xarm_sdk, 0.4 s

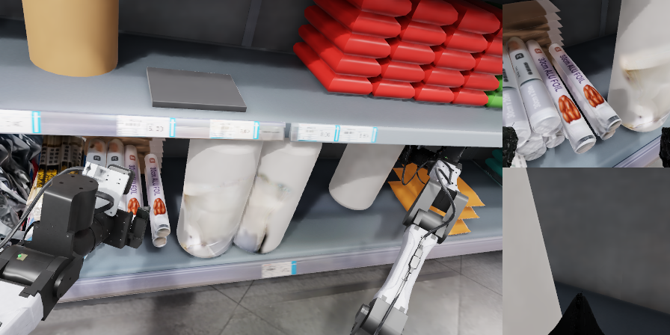R 541 -667 209, 90 40 -14, 39 -91 -10, 0. L 261 174 248, 81 -47 -35, -50 -87 0, 93. Camera -248 198 761, 71 -36 -60, -28 -93 23
right.set_servo_cartesian([541.0, -667.0, 209.1, -145.4, -80.0, -10.9])
right.set_gripper_position(0)
left.set_servo_cartesian([261.0, 174.0, 247.8, 179.5, -69.5, -29.4])
left.set_gripper_position(844)

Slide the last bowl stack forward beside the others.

right.set_servo_cartesian([538.5, -602.7, 198.2, -120.4, -85.0, -22.4])
left.set_servo_cartesian([261.0, 174.0, 247.8, 179.2, -69.5, -29.0])
left.set_gripper_position(847)
